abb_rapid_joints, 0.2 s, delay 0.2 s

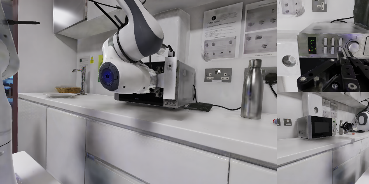R joints -28 -9 -3 -155 144 119 109, 538 -185 138, 100 1 0, 0 1 -100, 0. Camera -36 -454 120, 80 59 -4, 59 -80 4
MoveAbsJ [-27.8,-8.7,-2.6,-155.1,143.9,118.7,109.4], vmax, fine, tool0;
g_MoveTo 0.3;

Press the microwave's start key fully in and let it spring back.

MoveAbsJ [-28.2,-8.7,-2.0,-155.1,143.9,118.7,109.0], vmax, fine, tool0;
g_MoveTo 0.0;
